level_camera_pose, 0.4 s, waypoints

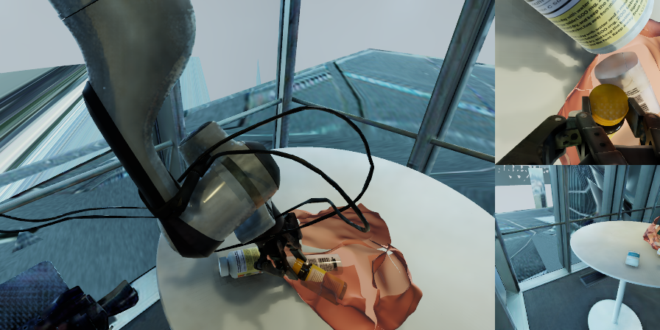R 102 489 398, 54 84 -7, 49 -24 84, 39. Camera 544, 0 53 85, 100 0 0
R525622350554584493549476584039

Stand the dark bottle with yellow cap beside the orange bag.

R526623350554584494549475584000
